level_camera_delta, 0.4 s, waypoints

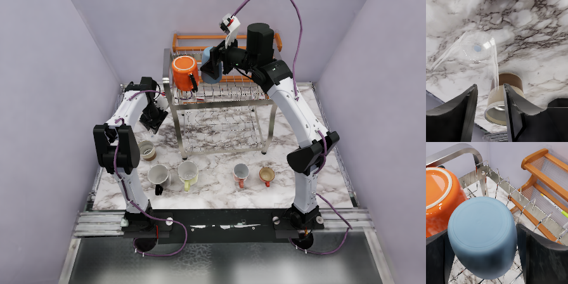R -10 450 576, -82 17 55, 56 1 83, 71. L -274 755 498, 0 99 15, 86 8 -50, 35. Camera 855, 0 87 49, 100 0 0

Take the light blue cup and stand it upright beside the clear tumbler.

R519450485501504516460 L500433478503489480501
